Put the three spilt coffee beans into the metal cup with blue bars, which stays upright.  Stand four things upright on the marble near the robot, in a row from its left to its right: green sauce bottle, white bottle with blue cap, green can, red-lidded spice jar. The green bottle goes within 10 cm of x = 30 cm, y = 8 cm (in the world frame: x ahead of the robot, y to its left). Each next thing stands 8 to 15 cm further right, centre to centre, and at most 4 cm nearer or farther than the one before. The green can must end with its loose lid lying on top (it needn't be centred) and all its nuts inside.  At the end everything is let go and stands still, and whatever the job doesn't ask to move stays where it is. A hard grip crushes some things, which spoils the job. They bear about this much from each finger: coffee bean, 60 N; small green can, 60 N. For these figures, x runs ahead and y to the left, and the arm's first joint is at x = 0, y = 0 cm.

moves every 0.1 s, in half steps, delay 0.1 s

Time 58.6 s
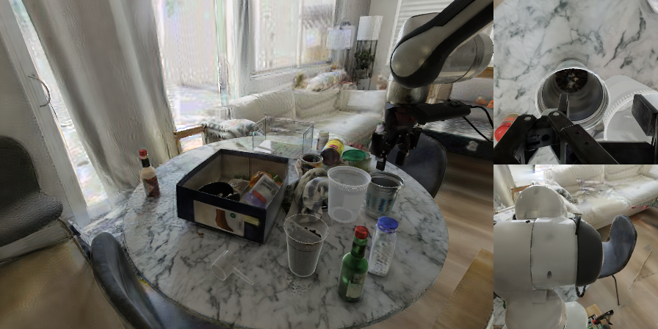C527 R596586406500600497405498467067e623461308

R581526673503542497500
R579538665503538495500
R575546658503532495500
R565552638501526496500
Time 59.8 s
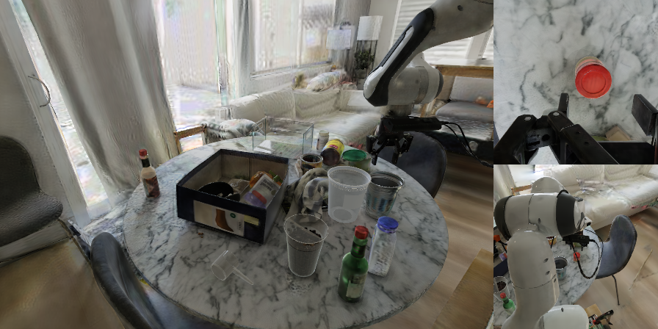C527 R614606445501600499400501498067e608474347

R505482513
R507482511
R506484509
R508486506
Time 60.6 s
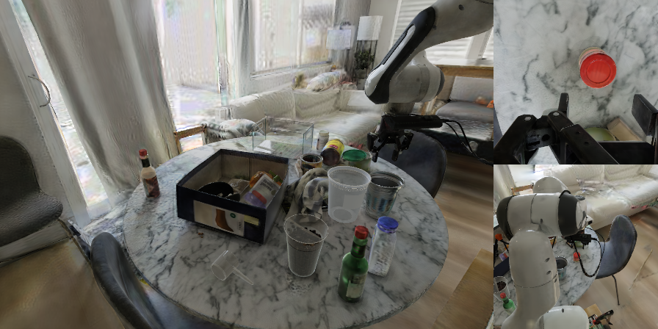C527 R615605447500600501400500496067e609474347

R496496493
R498496494
R501496496
R501498498
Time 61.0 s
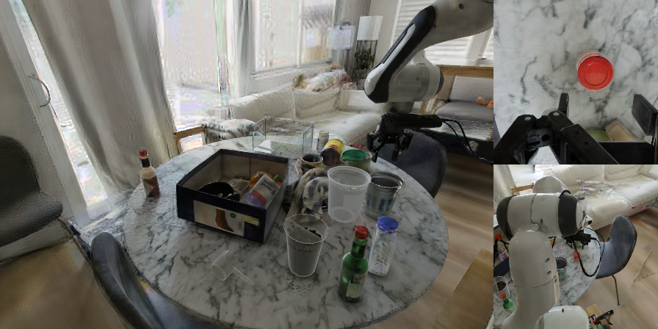C527 R615604446500600500400500496067e609474347

hold
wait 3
R502510493
R502518491
R502538483
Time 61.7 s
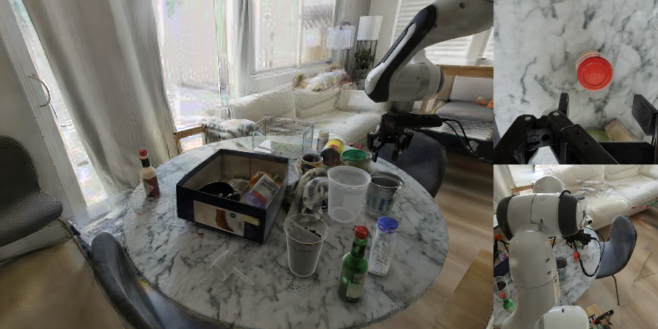C527 R615604446500600499400500496067e609474347

R501556479502502499500
R501572487
R499584496
R502582506505500497500
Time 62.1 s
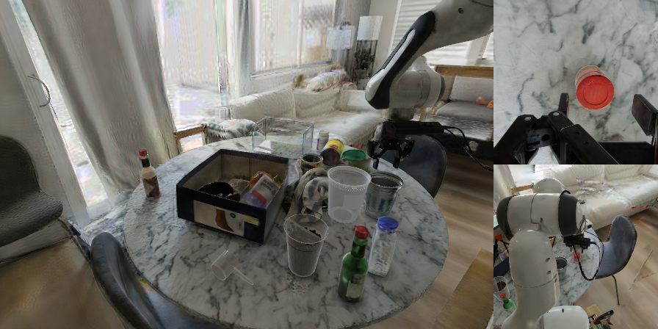C527 R615610442499600497400499497067e608475348

R503574512505500497500
R504558515505500497500
R503546518506498498500
R503530520506498498500
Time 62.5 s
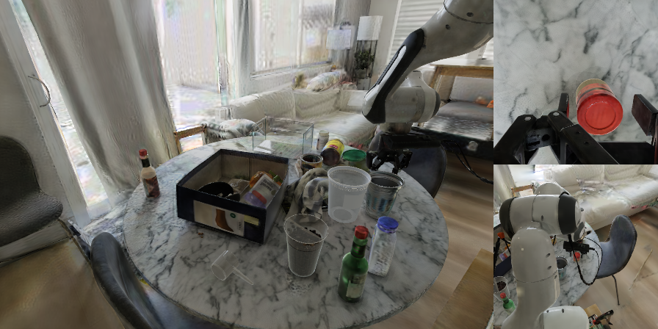C527 R615620440500600497400500497067e607478352

R503520520508498498500
R502514522508498498500
R501512520506498498500
R501512518506500498500
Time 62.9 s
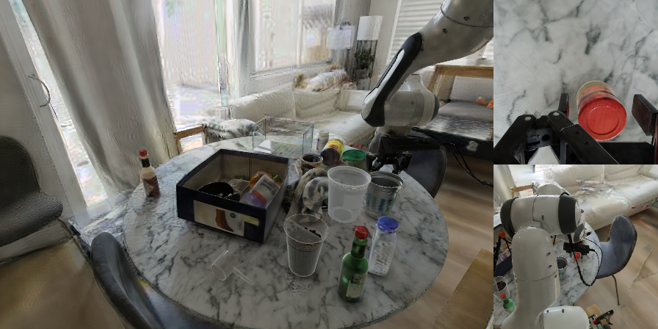C527 R615621440500600497400500497067e607479353

R501512518506500498500
R502512516
R501510512
R502506508
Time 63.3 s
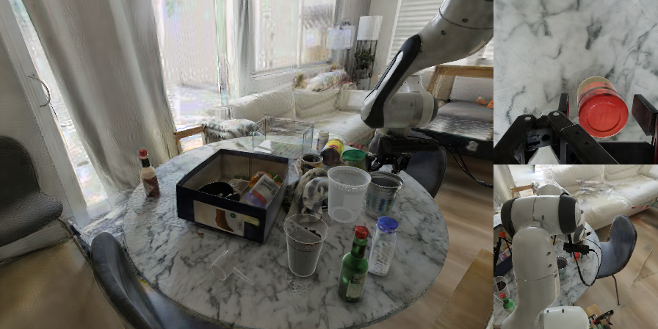C527 R615621442500600499400500497067e607479354

R502502506
hold
hold
hold
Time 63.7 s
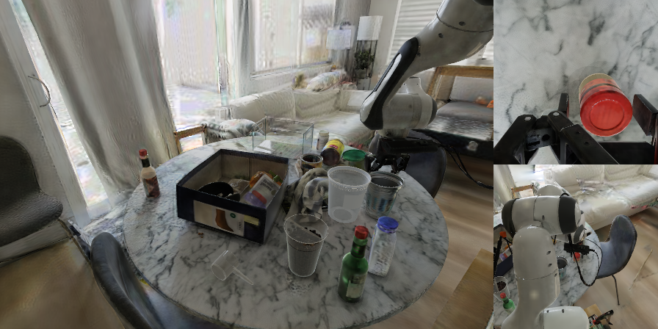C527 R615622443501600500400501497067e606480355

R499498496
R499498496
R499498496
R499498496
R499498496
R499498496
R499498496
R499498496
R499498496
R499498496
R499498496
R499498496
R499498496500500500460
R499498496500500500460
R499498496500500500460
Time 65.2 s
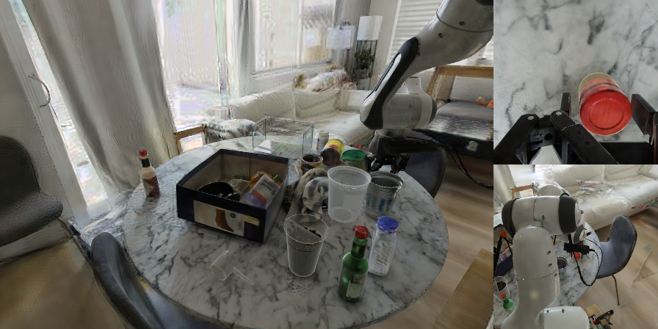C527 R615622443501600500400501497058e606480355

R499496498500500500460
R499496498500500500460
R499498498500500500460
R499498498500500500460
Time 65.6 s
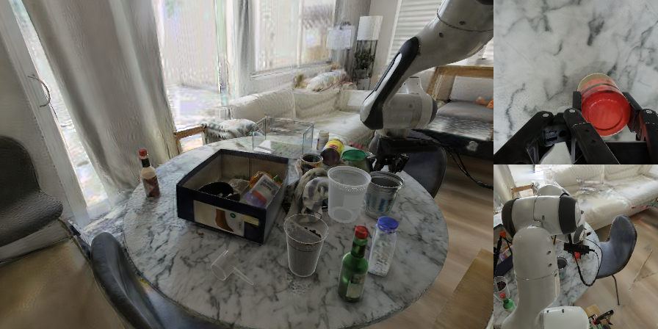C527 R615622443501600500400501497044e606480354

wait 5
R500486500
R500474500
R505444488
R510422475
R523410444498496499490
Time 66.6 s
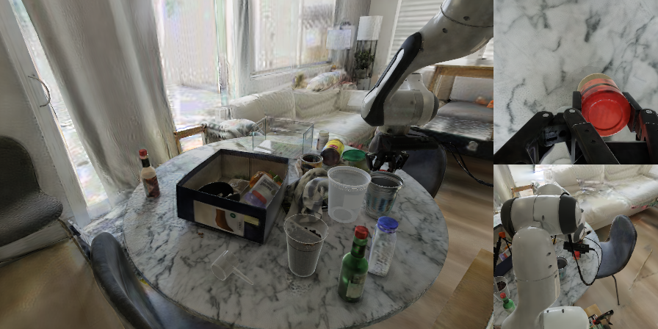C527 R614618443500600501400500497044e607478352

R533408419498494499490
R543420381498478499490
R549432355498462499490
R545450341498448499490
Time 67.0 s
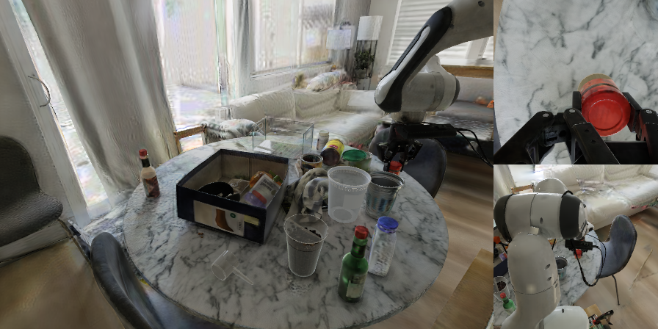C527 R619607434500600501400500490044e612470340

R538460339498440501490
R517480345500440500490
R502496351502440501490
R490520374504452501490
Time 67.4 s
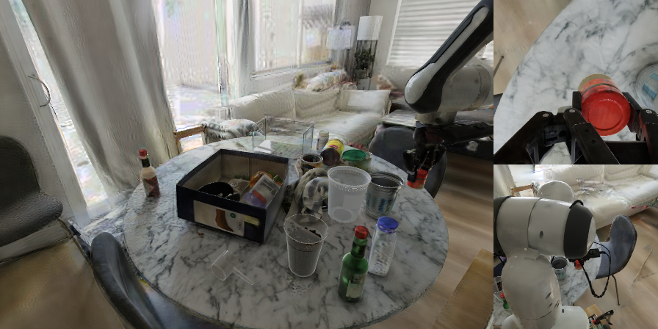C527 R623603410501600497408499462044e620462322

R485538396506462500490
R490554432506476500490
R496564460506488500490
R501566487506494498490
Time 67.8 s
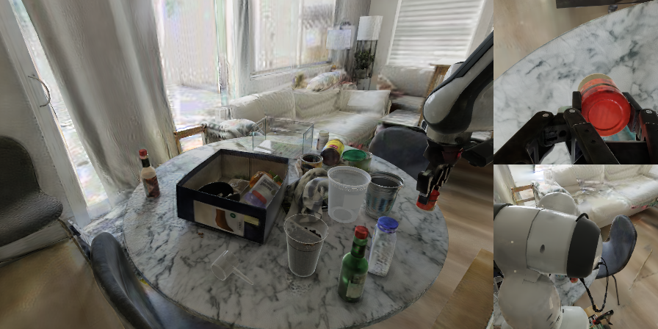C527 R620610392499600498417498444044e623461314

R506568507
R508562516
R512558522
R512546524
